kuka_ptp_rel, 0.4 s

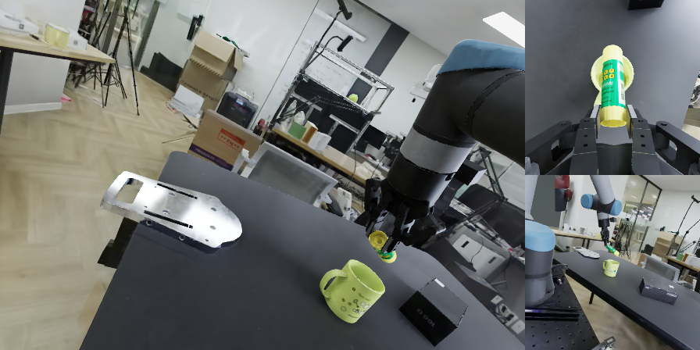R joints -153 -81 116 -131 -111 72, 439 270 204, 26 -27 -93, -73 -68 0, 28. Camera 6 495 339, 94 2 -33, 18 -86 48

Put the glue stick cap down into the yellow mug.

PTP_REL {A1 -4.04, A2 -0.25, A3 -1.10, A4 2.83, A5 7.33, A6 -3.45}
GRIP(0.0)
